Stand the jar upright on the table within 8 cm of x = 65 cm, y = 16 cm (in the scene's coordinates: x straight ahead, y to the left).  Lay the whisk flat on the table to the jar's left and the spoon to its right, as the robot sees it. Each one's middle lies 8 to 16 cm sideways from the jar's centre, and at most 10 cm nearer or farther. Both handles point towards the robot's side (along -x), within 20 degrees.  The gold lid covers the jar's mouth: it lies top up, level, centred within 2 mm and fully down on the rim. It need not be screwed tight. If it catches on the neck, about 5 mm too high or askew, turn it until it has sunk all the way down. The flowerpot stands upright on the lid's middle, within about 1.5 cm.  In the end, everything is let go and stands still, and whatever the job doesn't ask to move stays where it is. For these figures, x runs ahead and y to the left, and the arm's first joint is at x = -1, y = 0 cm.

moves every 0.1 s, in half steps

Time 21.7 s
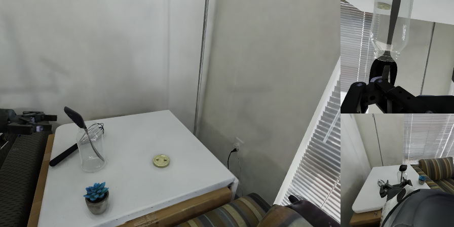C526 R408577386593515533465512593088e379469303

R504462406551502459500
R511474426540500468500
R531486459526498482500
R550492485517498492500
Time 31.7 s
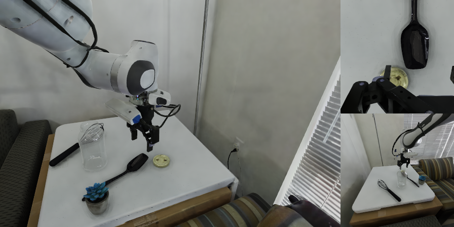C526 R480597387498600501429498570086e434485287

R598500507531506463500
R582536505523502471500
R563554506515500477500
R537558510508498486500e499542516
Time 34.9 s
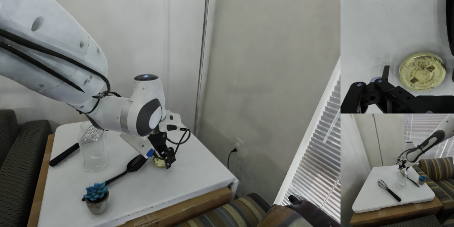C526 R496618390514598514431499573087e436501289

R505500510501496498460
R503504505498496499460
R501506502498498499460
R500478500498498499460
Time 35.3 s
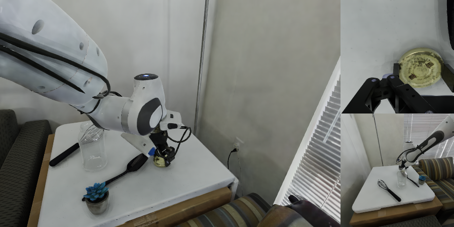C526 R497618392515598515430500571064e436501289

R497452497498500501460
R482406497499490504460
R466364496500480506490
R437340488499462510490
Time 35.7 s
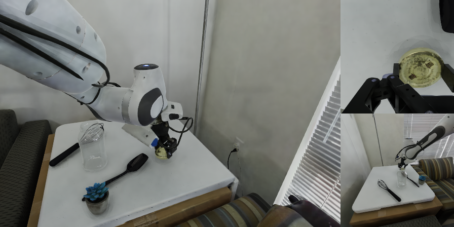C526 R497608395516597518426500567064e436496288

R412334475499448512490
R392344456497436512490
R377356444497430510490
R362374436496426507490e486338419
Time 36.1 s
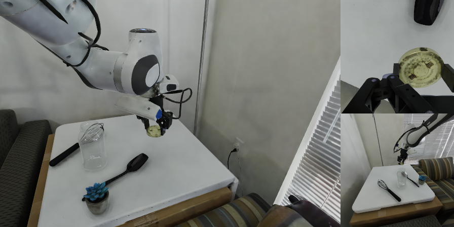C526 R487586397507597523409497542064e437479282

R351386430495424505490e475348420
R337400428493426502490
R329410428492426500490
R321426428492428498490
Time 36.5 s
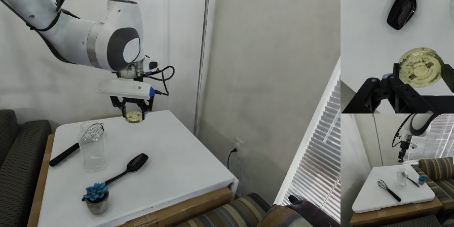C526 R468572394499597524400497505064e434465274

R317440427493430496490
R327460428493440496490
R339476431493448496490
R376494438493462496490
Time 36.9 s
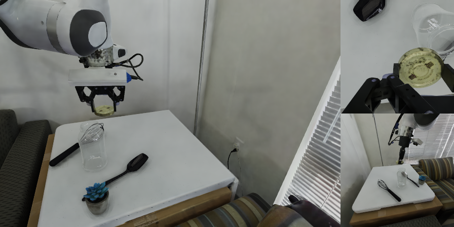C526 R444567391493598521403498476064e430456270

R412508446495474496490
R449528452497484495490
R474544461499492496490
R484534470501494496490
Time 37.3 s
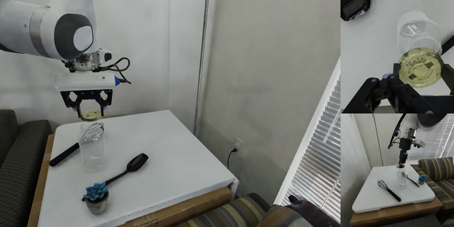C526 R437571387492598518405498468064e429454270

R488522478
R488510484e487484496
R489502487e483482495
R487498486
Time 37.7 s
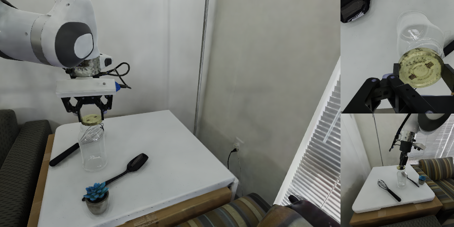C526 R437573386492598519406498467064e429455270

R488496484
R492492483
R498492485
R500492492
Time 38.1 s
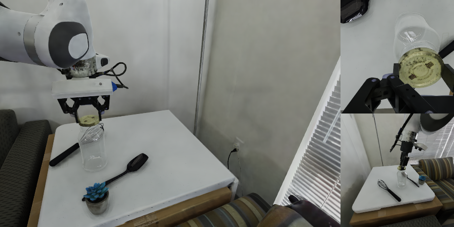C526 R436573385493598519406500466064e428453270

R499496496
hold
hold
R499504504
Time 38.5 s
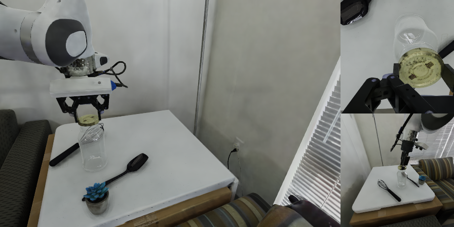C526 R436572384493598518406500467064e427452269

R499502504
R499502504
R499502504
R499502504
R499502504
R499502504
R500506506
R502512509501500498490
R502518509
R502522507
R503524505
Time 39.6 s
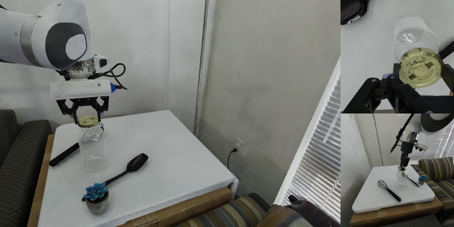C526 R435574384493598519406500466064e427452270

R504526501
R502526499
R501526498
R501522498501518498490
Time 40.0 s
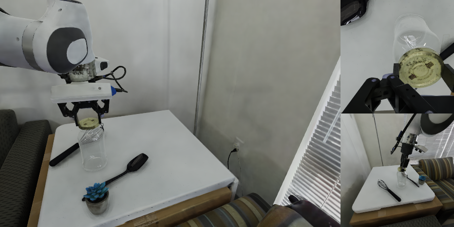C526 R436576384493598519405500467064e426453271

R501524496499534498490
R500524494499562498490
R499524489496584499490
R499524483496602499490
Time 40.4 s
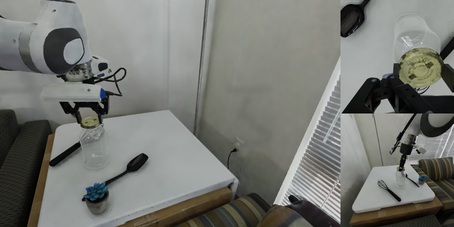C526 R436576387499598522400500497064e422452274

R498522479494612498490
R496522476494620500490
R497522474496624501490
R497522474496626501490e425492537
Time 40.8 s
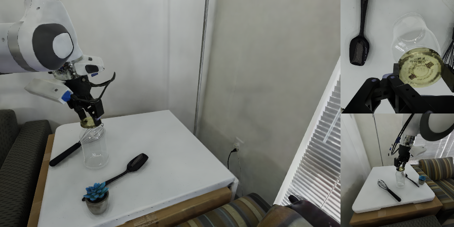C526 R436576387511598519415499553064e412449279

R497522474496628501490e429498538
R496522476493628502490
R496522476493628502490
R496524478491630504490
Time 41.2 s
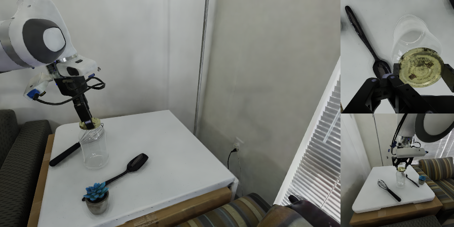C526 R436576385518598510463497593064e403448283

R500520485491630502490
R503518490491626502490
R502518492492622500490
R504520495492608500490
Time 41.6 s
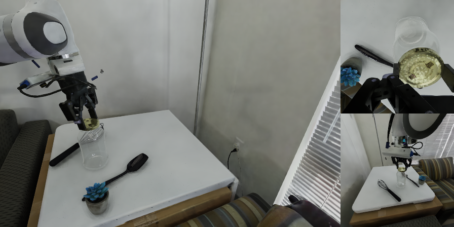C526 R436576384518598498523498597064e398450287

R504520495492598500490
R503518497492580500490
R501514498492566500490
R501512498492544500490
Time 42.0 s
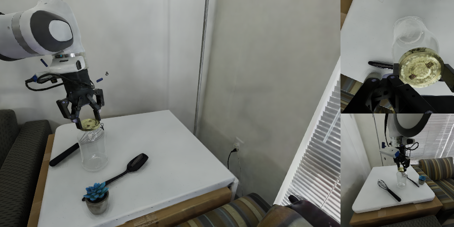C526 R436577384515598491557499582064e397453290

R501512496492526500490
R502512494492514498490
R500512492492510498490
R500512492492508500490
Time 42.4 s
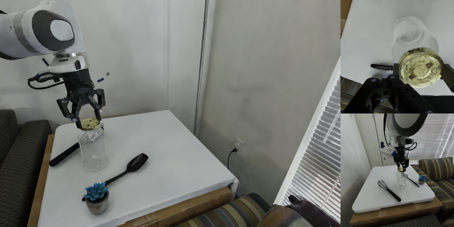C526 R436577384515598490562499578064e397454291

R500512492492508500490
R502512494494506500490
R500512494496504499490
R500512494
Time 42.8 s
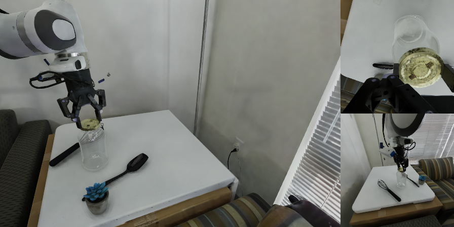C526 R436577384515598488564500576064e397455291

R500512494
R500512494
R500510494
R500510494
R501506498498500499524
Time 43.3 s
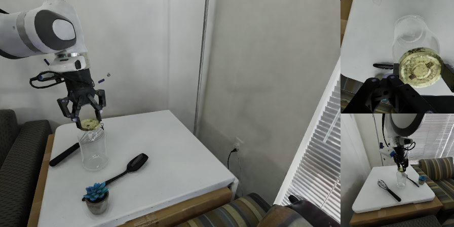C526 R436577384515598487565500576064e397455292

R500502500498500499524
R499500502498498499524
R501496504500498500517
R499464512502498501507
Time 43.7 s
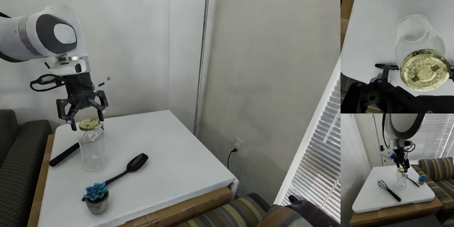C526 R436579383514598485565502576088e397456292

R495436517
R498426506
R500424492
R513434448510500503500
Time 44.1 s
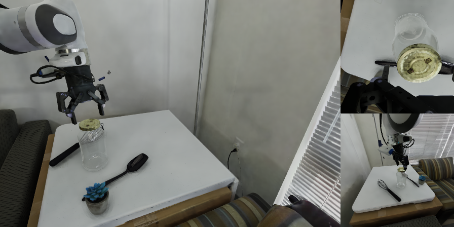C526 R436574384515598485566502576088e397454291

R528444408513502506500
R545460357516506509500
R557470323521506512500
R557500308523508515500
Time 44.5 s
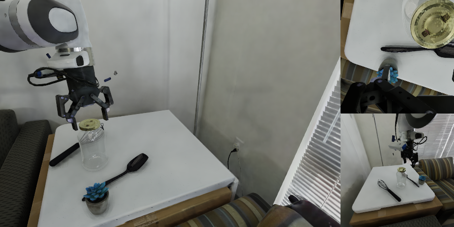C526 R445572368511599488570501572088e399446282

R551524307522510517500
R535560335517506513500
R523588367512502508500
R506586421512498503500
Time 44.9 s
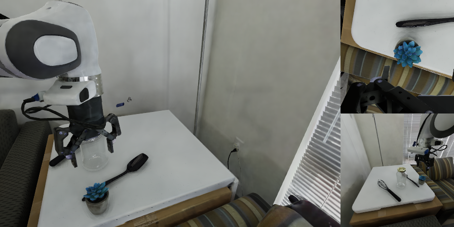C526 R454583343504600491574503567088e404441274

R496578463510496501500
R494544492510496501500
R496516505509494498500
R499494510509494498500
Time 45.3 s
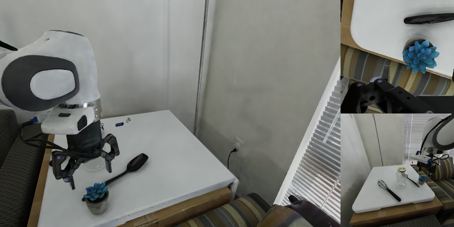C526 R453593339503600491574504567088e406444276

R501484513511494499500
R501482513511494499500
R501482513509494498500
R498482506506496500500
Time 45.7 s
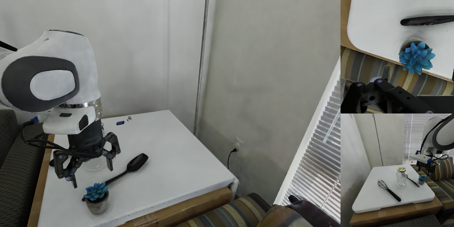C526 R454592341504600494573501568088e406444276

R496484501
R493488496
R493492494
R493498494
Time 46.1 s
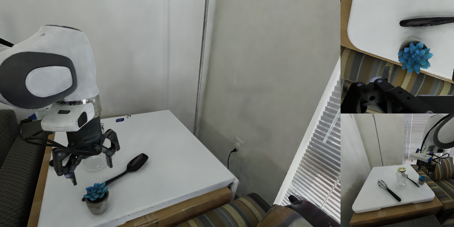C526 R453590341504600495573500569088e406443275

R497500495
hold
hold
hold
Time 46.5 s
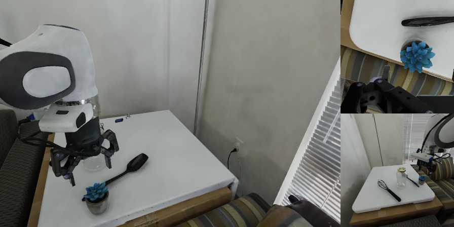C526 R453590340504600495573501569088e406443275

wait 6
R501522502
R504542501
R504568501
R506590500
R506598500
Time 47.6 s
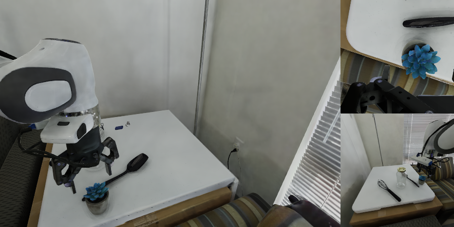C526 R453597339504600496573500569088e408446278

R510600503
R510586509
R511572512
R511548513
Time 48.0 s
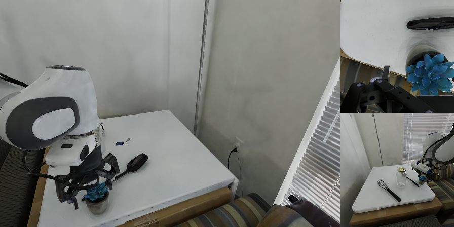C526 R453609338504600495573501569088e411453283

R510530515
R509516513500500500460
R509510513500500500460
R507510510500500500460
